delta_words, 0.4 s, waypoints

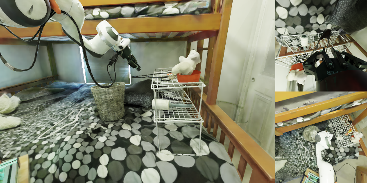R 4 123 915, 61 76 22, 2 -29 96, 32. Camera 528, 0 30 95, 100 1 0

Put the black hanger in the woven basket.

R right 46 down 54 away 29 tipaway 0 close 1
